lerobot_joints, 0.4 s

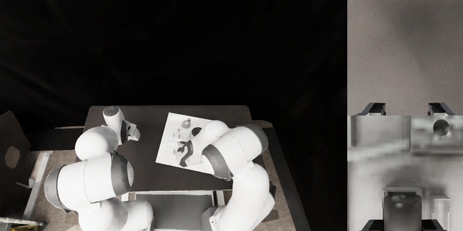R joints 34 19 -8 -153 18 171 68, 371 -99 39, -1 0 -100, -25 -97 0, 32. L joints 4 -4 4 -151 0 147 67, 423 311 180, 0 0 -100, -24 -97 0, 39. Camera -81 49 1200, 54 -2 -84, -3 -100 1
{"right_j1.pos": 33.7, "right_j2.pos": 19.0, "right_j3.pos": -7.7, "right_j4.pos": -152.9, "right_j5.pos": 17.9, "right_j6.pos": 170.7, "right_j7.pos": 68.0, "right_grip.pos": 42, "left_j1.pos": 4.4, "left_j2.pos": -3.8, "left_j3.pos": 4.0, "left_j4.pos": -150.9, "left_j5.pos": 0.5, "left_j6.pos": 147.2, "left_j7.pos": 67.0, "left_grip.pos": 50}

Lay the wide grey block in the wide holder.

{"right_j1.pos": 32.6, "right_j2.pos": 20.9, "right_j3.pos": -6.3, "right_j4.pos": -152.4, "right_j5.pos": 18.8, "right_j6.pos": 172.0, "right_j7.pos": 67.2, "right_grip.pos": 0, "left_j1.pos": 4.4, "left_j2.pos": -3.8, "left_j3.pos": 4.0, "left_j4.pos": -150.9, "left_j5.pos": 0.5, "left_j6.pos": 147.2, "left_j7.pos": 67.0, "left_grip.pos": 51}
